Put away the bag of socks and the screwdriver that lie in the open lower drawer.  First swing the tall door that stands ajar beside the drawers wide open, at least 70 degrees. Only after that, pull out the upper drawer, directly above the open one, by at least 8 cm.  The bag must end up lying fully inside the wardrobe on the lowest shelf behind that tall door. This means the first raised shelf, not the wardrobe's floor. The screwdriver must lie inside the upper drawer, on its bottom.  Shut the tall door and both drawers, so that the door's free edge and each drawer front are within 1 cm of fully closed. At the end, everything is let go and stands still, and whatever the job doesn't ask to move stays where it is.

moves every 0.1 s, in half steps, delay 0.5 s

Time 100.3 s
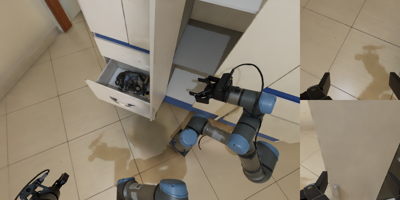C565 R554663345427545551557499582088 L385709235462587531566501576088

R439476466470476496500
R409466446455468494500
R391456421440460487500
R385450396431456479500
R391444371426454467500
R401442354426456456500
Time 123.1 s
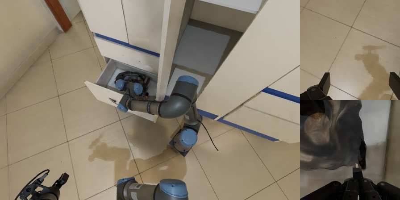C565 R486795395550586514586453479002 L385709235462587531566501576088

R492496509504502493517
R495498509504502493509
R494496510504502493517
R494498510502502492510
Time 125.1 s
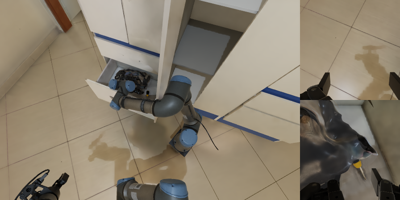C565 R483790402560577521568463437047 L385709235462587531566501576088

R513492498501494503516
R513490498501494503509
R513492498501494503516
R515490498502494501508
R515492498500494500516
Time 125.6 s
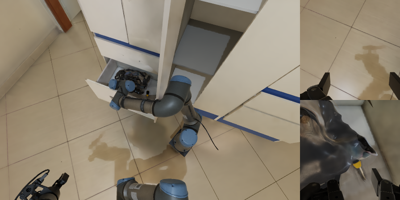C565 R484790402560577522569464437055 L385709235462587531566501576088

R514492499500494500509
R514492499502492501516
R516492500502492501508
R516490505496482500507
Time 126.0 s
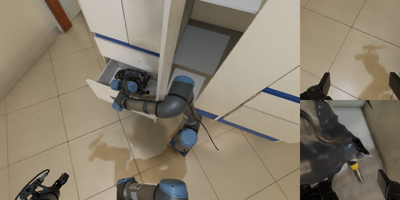C565 R486788402558578524572465439072 L385709235462587531566501576088

R512488512489472496500
R510484518485462493500
R510484518486462492500
R510484518486462492500
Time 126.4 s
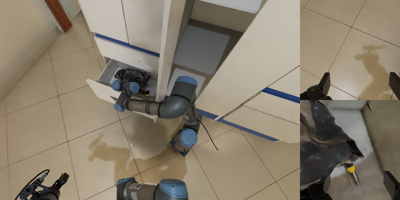C565 R489787402557577527574466442088 L385709235462587531566501576088

R510486518487462490500
R507486520487462490500
R507486520487462490500
R504486521488462488500
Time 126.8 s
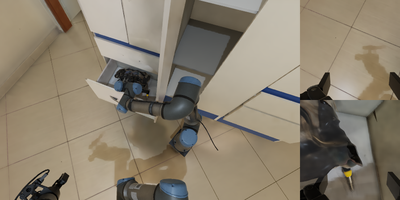C565 R490785404554578532583459461088 L385709235462587531566501576088

R507486520488462488500
R504486521489462487500
R502486520487462487500
R501488522488462488500
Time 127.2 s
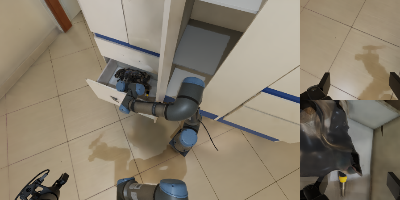C565 R491783407550578538586452485088 L385709235462587531566501576088

R501490522489462491500
R499490521492462490500
R498490520490462489500
R497490521491462488500
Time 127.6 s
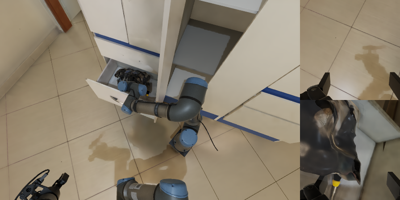C565 R492780411546577544583445509088 L385709235462587531566501576088

R497490521491462488500
R495492520495464490500
R492492516493468491500
R493494515495474492500
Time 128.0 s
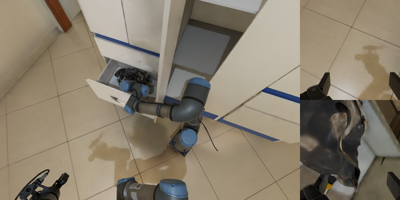C565 R491779415540577550574441532088 L385709235462587531566501576088

R492492514495476492500
R493494512497478493500
R493494512497480493500
R494496510499482495500
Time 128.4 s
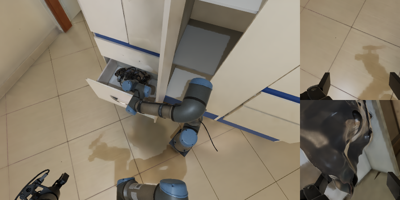C565 R490777418533577554561439550088 L385709235462587531566501576088

R495496509499484495500
R494498506500484493500
R494496506499486495500
R494496506499488495500
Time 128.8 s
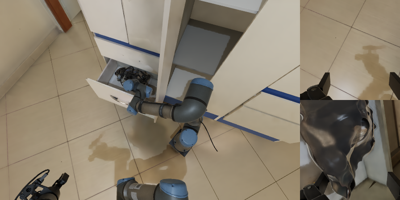C565 R489776420529577557550437560088 L385709235462587531566501576088

R495498504498490496500
R498500503500490496500
R497498505499492497500
R498500503499492497500
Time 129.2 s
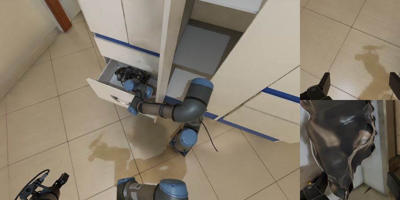C565 R487776422526577559541436565088 L385709235462587531566501576088

R495498504499492497500
R496500502499490497500
R496498502500492496500
R496500502499492495500
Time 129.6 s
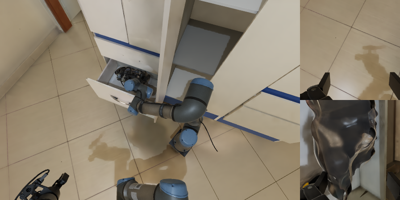C565 R487776422524576560536435568088 L385709235462587531566501576088

R496498502499492495500
R493498503499490497500
R493498503499490497500
R496500502499492497500
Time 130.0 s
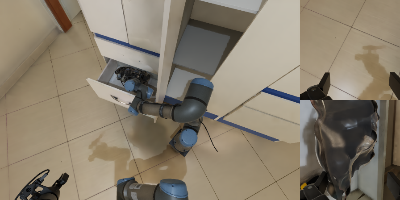C565 R486775423522576561531435570088 L385709235462587531566501576088

hold
hold
hold
hold
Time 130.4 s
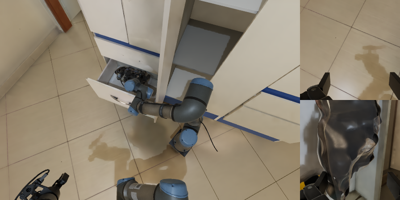C565 R485775423521576562526435571088 L385709235462587531566501576088

R499504495500500500487
R496506488500500500487
R494508483500500500474
R494508483500500500486
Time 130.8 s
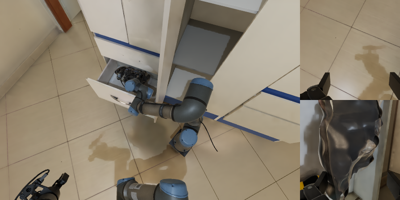C565 R484775423520576562524435572088 L385709235462587531566501576088

R494508483500500500473
R496508484500500500486
R497504489500500500461
R500502496500500500474
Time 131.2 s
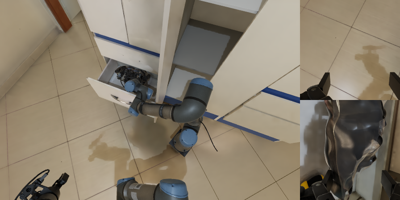C565 R484776422520576562524435572074 L385709235462587531566501576088

R501498498500500500476
R501498498500500500486
R501498498500500500494
hold
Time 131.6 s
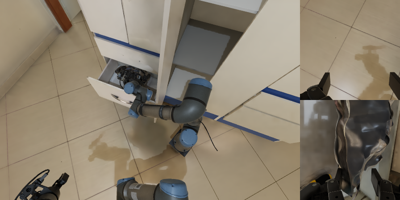C565 R483777419520576562524435572045 L385709235462587531566501576088

hold
hold
hold
hold
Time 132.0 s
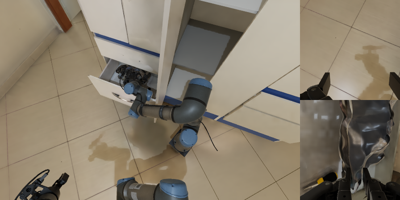C565 R483777419521576562524435572021 L385709235462587531566501576088

hold
hold
R500500500500500500480
R500500500500500500480
R500500500500500500482
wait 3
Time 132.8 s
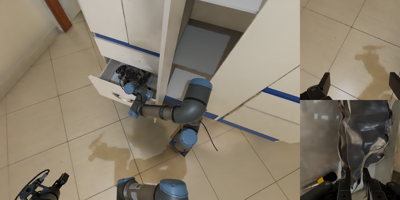C565 R483777419520576562524435572019 L385709235462587531566501576088

hold
hold
hold
hold
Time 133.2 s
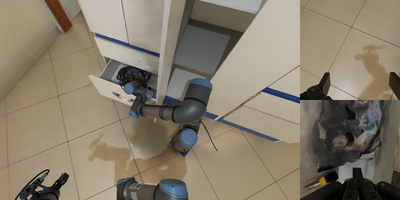C565 R483777419520576562524435572001 L385709235462587531566501576088

hold
R496494491495500501500
R494488483491500504500
R491482476488500504500
R491480476488500504500
R490480473485500505500
R489480475487500506500
R489482475487500506500
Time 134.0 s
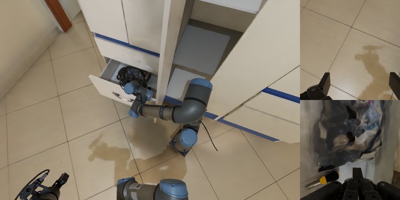C565 R483777417520578560524437574001 L385709235462587531566501576088

R489482475487500506500
R489482475488500504500
R493486480491500504500
R493488484493500503500
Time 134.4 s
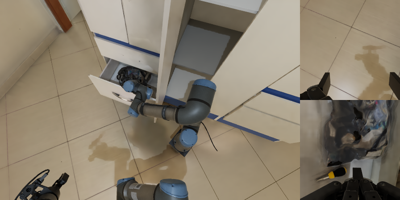C565 R481774413518583553526444579001 L385709235462587531566501576088

R494492487492500505500
R493490489493500503500
R495492490493500503500
R495492490
